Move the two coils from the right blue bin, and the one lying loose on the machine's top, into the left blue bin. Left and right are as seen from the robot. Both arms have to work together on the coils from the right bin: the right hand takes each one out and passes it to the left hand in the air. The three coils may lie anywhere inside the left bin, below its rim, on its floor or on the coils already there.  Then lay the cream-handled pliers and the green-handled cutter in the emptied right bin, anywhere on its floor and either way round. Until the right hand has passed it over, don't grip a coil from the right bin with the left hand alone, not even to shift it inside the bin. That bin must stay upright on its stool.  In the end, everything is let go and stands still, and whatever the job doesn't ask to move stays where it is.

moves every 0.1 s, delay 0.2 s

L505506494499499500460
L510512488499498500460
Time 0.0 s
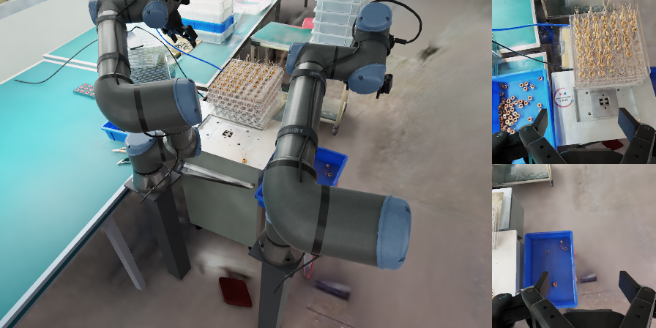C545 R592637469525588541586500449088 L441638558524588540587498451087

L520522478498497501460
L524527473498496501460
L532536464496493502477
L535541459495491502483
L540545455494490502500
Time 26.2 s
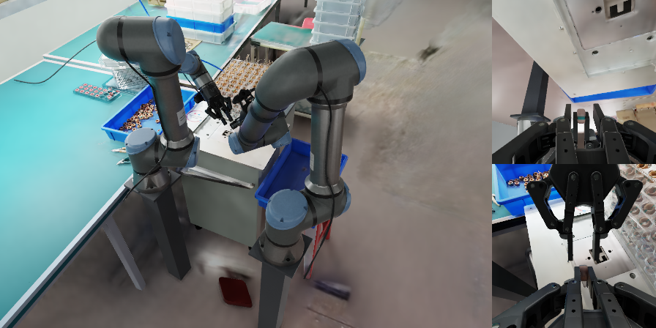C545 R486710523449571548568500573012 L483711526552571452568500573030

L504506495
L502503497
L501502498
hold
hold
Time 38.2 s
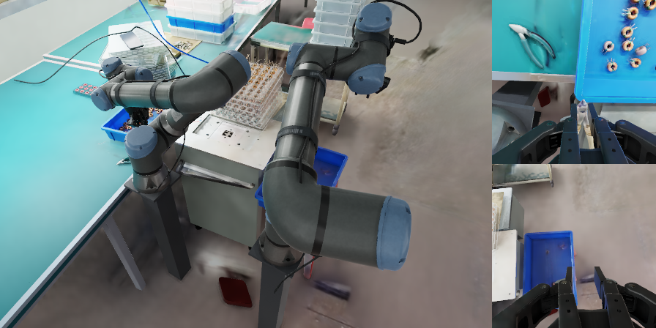C545 R592637469525588541586500449031 L399717523518598502532492594016

L580505499500520500490
L580506498500521500490
L580506494500521500490
L579505492500521500490
L579504490500521500490
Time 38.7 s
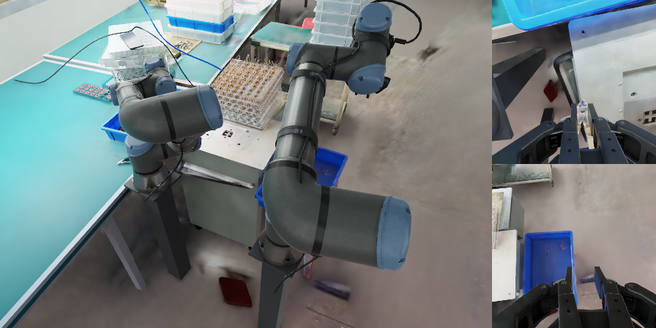C545 R592637469525588541586500449031 L436720523517598497560492579016

L579505489500522500490
L579506487500522500490
L578506486500522500490
L578505486500522500490
L578505486500522500490
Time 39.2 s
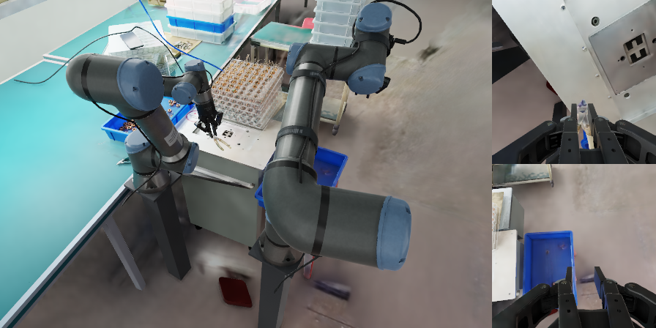C545 R592637469525588541586500449031 L472722517515598491583492555016

L579505486500521500490
L579505486500521500490
L579505486500521500490
L579506486500521500490
L579506486500520500490
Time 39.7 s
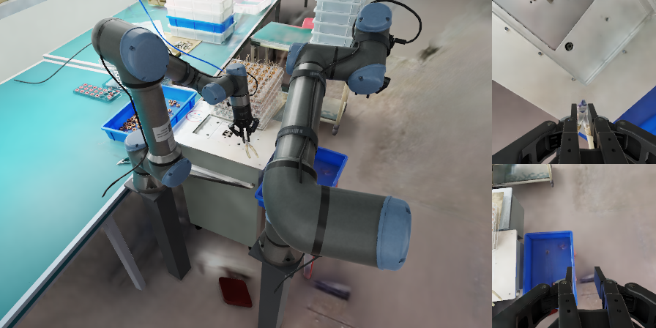C545 R592637469525588541586500449031 L507724511511598486597492524016

L578506486500520500490
L578506486500520500490
L578507486501519500490
L577512486501518500490
L576517486500517500490
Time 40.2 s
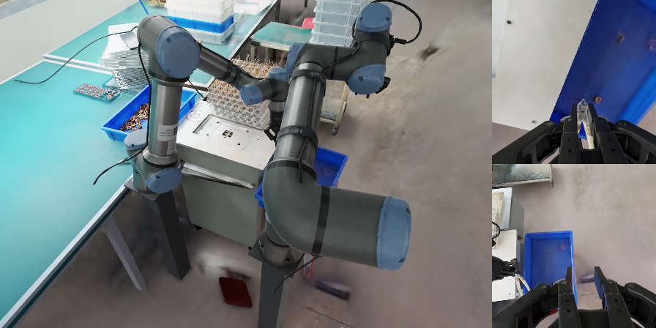C545 R592637469525588541586500449031 L543727505506598483599492492016

L570531487500517500490
L564542487500516500490
L541560490500515500490
L525569493500514500490
L508571496500511500490
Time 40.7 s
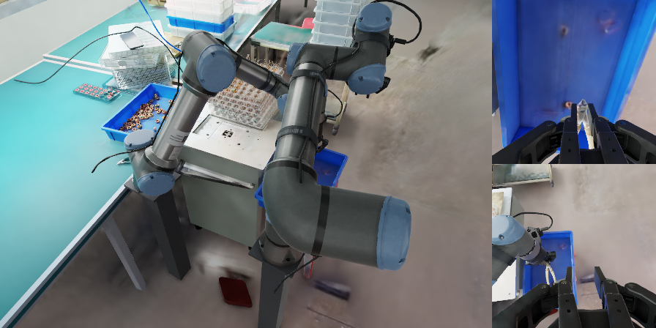C545 R592637469525588541586500449031 L574741500502598482594492467016

L507565497500510500490
L503553499500505500490
L502545499
L500530500
L499522500
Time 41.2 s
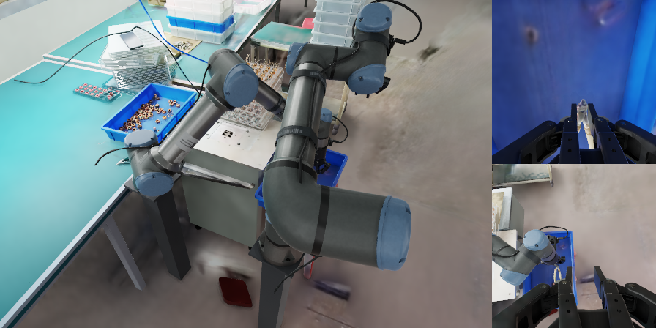C545 R592637469525588541586500449031 L576769498500598482589492456016

L500513501
L500511501
L500506501
L500503501
hold
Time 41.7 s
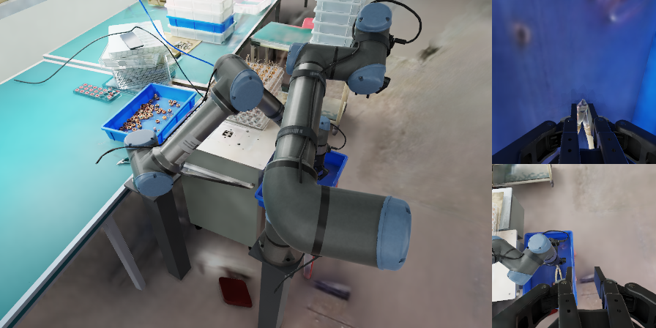C545 R592637469525588541586500449031 L576776498500598482589492456016

hold
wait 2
L500500500500501500514
L500500500500501500510
L500490500500500500510
L500480500
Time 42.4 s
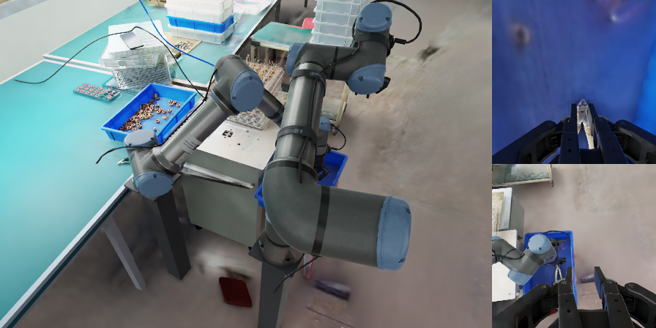C545 R592637469525588541586500449031 L576776498500598482589492455023

L500461500
L500451500
L496437500
L493430501
L481426503500497500500
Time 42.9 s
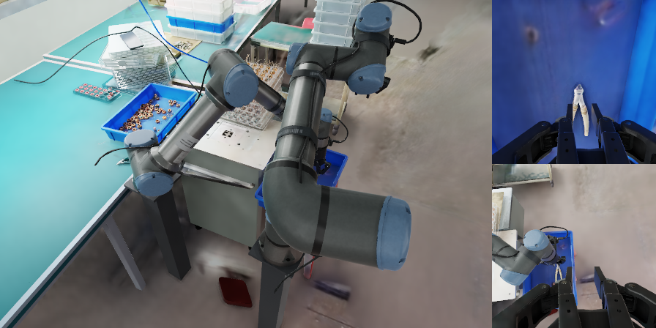C545 R592637469525588541586500449031 L576761498499598482589492456025

L473429505501494500500
L456440507501488501500
L447448508501484501500
L435463510500480502500
L431471512500480502500
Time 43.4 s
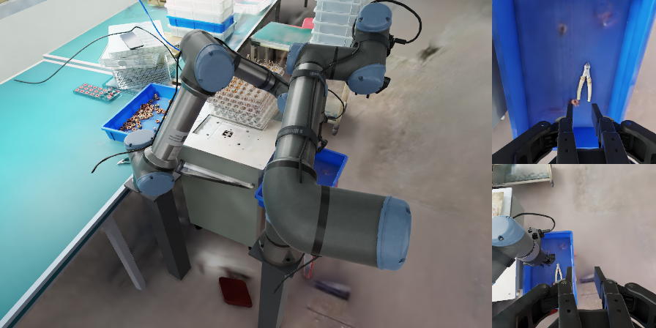C545 R592637469525588541586500449031 L561732500501599483594494467025

L428480515501478502500
L428482517501478501500
L428485518501476502500
L428486520501475502500
L428488521501474502500
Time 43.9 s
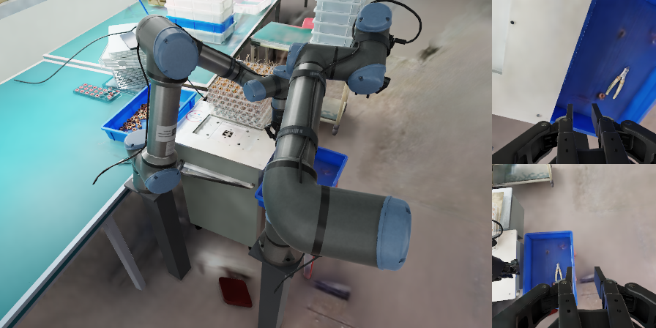C545 R592637469525588541586500449031 L529722507503599484600497501025

L428490523501474502500
L429491524501473502500
L429492524501472503500
L428493524501471502500
L427494523501471502500
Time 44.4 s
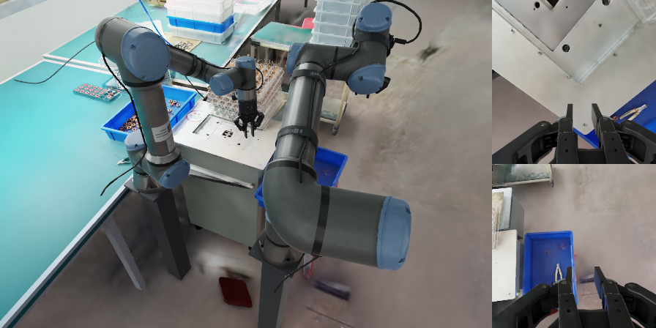C545 R592637469525588541586500449031 L497717517505599488591500542025

L427494522501471502500
L427494521501471503500
L427494519501472503500
L426494518501472503500
L426495516501472502500
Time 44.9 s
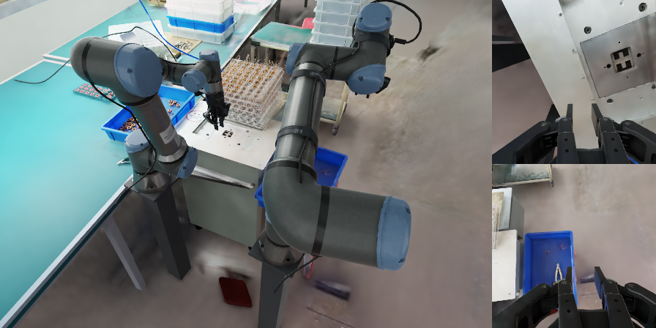C545 R592637469525588541586500449031 L464715527506599492563502578025

L426495515501471502500
L426496513501472502500
L426496512501473503500
L425497510500474502500
L425497508500474502500
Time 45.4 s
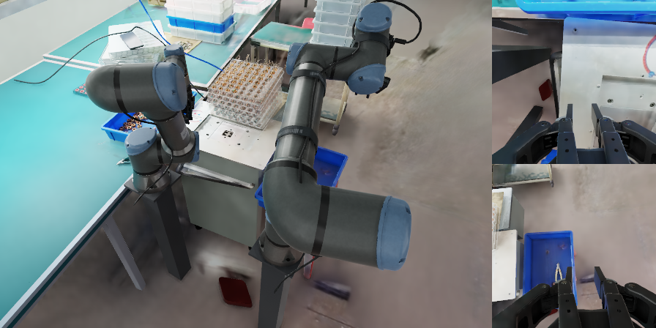C545 R592637469525588541586500449031 L430712534505600496523503597025

L425499503501475502500
L425501499501476503500
L426506489501477502500
L428510482500478502500
L438518466501479502500
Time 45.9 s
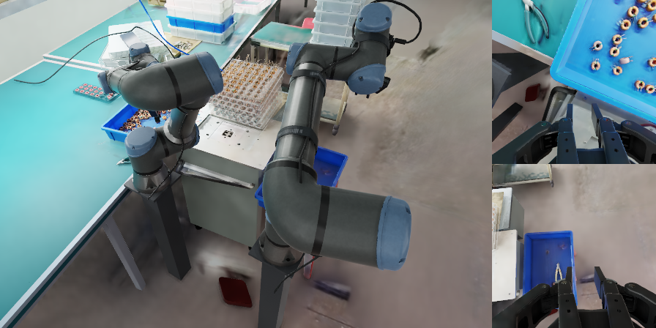C545 R592637469525588541586500449031 L396712535503600498484502599025

L446523457501481502500
L458533453501483501500
L464540459500486501500
L479544473500491501500
L487544483500497501500
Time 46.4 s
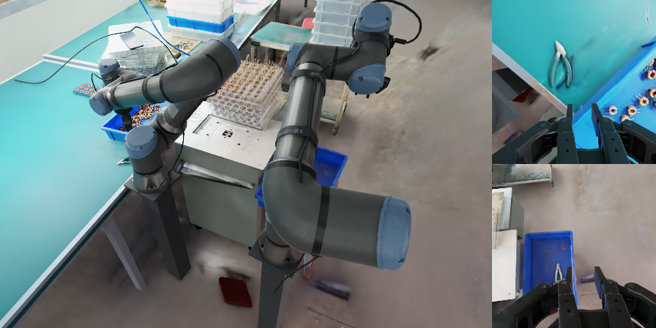C545 R592637469525588541586500449031 L373724517501600500456500590025

L497534494
L499526497
L501516500
L501513500
L501506500
